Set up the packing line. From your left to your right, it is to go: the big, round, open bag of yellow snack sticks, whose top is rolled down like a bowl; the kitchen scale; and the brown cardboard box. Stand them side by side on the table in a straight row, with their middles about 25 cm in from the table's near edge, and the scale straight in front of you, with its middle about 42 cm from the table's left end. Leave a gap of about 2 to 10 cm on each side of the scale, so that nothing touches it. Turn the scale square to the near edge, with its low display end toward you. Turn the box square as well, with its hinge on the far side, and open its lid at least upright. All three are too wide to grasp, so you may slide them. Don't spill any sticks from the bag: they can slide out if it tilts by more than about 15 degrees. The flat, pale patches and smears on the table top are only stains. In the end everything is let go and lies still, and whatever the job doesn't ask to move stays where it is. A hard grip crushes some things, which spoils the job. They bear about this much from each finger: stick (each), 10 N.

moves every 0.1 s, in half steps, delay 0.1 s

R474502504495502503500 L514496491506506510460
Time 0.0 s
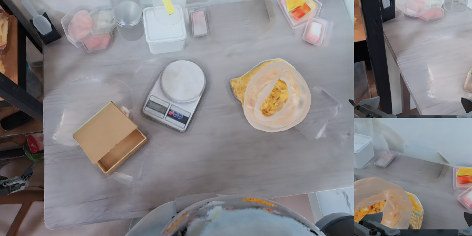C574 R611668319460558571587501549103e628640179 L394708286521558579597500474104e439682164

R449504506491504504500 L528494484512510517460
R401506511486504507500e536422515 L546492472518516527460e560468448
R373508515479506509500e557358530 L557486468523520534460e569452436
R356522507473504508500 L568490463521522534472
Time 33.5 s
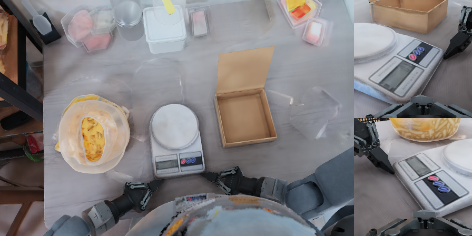C574 R518733277417548530535502594000e630631290 L492733272573546550557500418000e390646177

R499500537499518498500 L504496542500480502500
R499498529500514498500 L504496534500484502500
R498500516500508500500 L501496521501492502500
R498498508e487500513 L502496511
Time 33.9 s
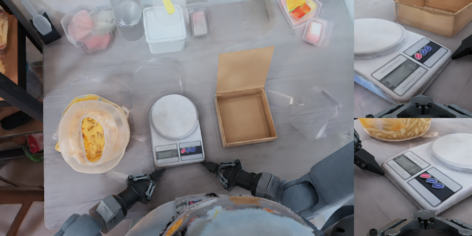C574 R519733284423550540547501588000e628631292 L493733279565548558567500426000e395652173

Re486498515 L501498504
L501498504
L499498504
L499498504
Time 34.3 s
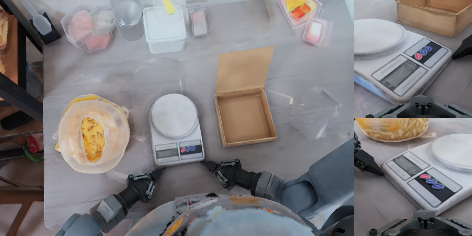C574 R519733284423550540547502588000e626631294 L493733279565548559567500426000e395652173

L499498504
L499498504
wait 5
R514488483500498498540 L490486481498502500540
R530476468499496496540 L480474462498504501540
R548446462494492490540 L467448449492506506540
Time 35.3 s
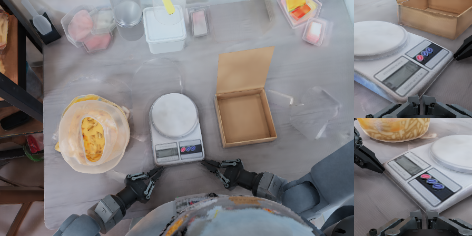C574 R521731283423550540546500589016e628627292 L491731278565548559567501426016e393648173

R557420468495486488540 L459426449489506510540
R562400482496486491533 L465406457491508510534e472348504
R564396491496488489522 L471402458490508508523e539384423
R548418497496492491509 L472424469490504506510
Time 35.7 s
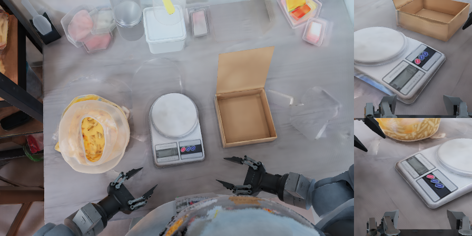C574 R533717277424558530538501593066e635602283 L482716270563556554564501423065e386623175

R532444497498494493500e459390490 L479446483495502505500
R512474495e493450480 L494476490
R502490500 L501492494e514502483
R497498495 L504502493e509506490
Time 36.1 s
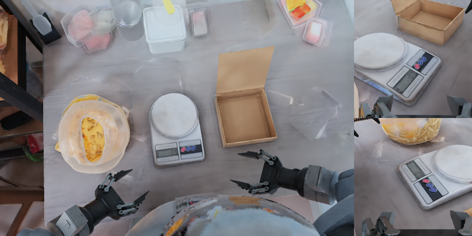C574 R539707277426561527534500594072e627581284 L478707268562559552563501423071e394614163

R497498495 L503500497
R497498495 L503502495
R497498497 L503502495
L503502497
L503502497
hold
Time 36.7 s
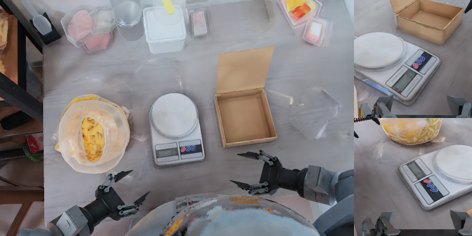C574 R539707276426561527534501594072e627581284 L478707267562559551563501423071e395614162

hold
hold
hold
hold
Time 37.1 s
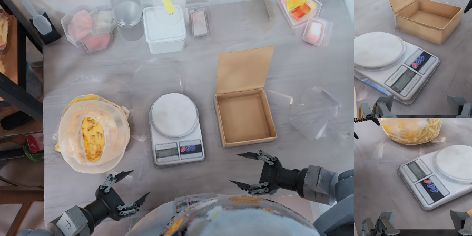C574 R539707276425561527534501594072e627581284 L478707267562559551563501423071e395614162

hold
hold
hold
hold
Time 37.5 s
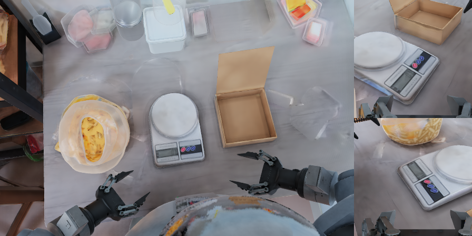C574 R539707276425561527534501594072e627581284 L478707267562559551563501423071e395614162

hold
hold
hold
hold
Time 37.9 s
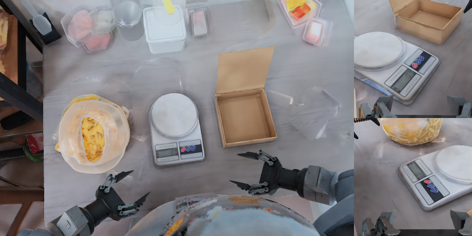C574 R539707276425561527534501594072e627581284 L478707267562559551563501423071e395614162

done
